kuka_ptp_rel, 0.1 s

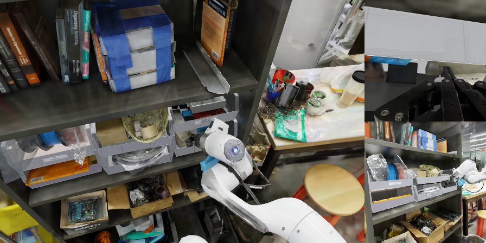R joints 55 -77 -89 -143 -94 149 14, 529 -196 461, 73 12 -67, -17 99 0, 0. Camera -108 35 1329, 63 -18 -75, -28 -96 0

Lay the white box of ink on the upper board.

PTP_REL {A1 -1.20, A2 -0.26, A3 1.11, A4 -0.55, A5 3.38, A6 -0.76, A7 -3.45}
GRIP(40.0)
